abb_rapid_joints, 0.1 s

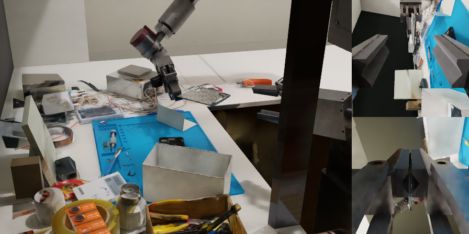R joints -27 64 -23 -36 39 -72 147, 459 -99 144, 7 100 1, -21 2 -98, 2. L joints 91 56 -40 -119 37 12 19, 324 104 190, 48 -86 -16, -23 5 -97, 48. Camera 717 917 561, -22 -88 -42, -97 24 0
T_ROB_R: MoveAbsJ [-26.6,63.6,-23.5,-35.8,38.6,-71.6,147.4], vmax, fine, tool0;
T_ROB_R: g_MoveTo 2.1;
T_ROB_L: MoveAbsJ [90.6,56.3,-40.3,-118.7,37.4,11.7,19.4], vmax, fine, tool0;
T_ROB_L: g_MoveTo 48.4;

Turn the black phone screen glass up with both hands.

T_ROB_R: g_MoveTo 0.0;
T_ROB_L: MoveAbsJ [85.6,60.2,-38.3,-113.6,35.0,11.9,20.5], vmax, fine, tool0;
T_ROB_L: g_MoveTo 49.5;
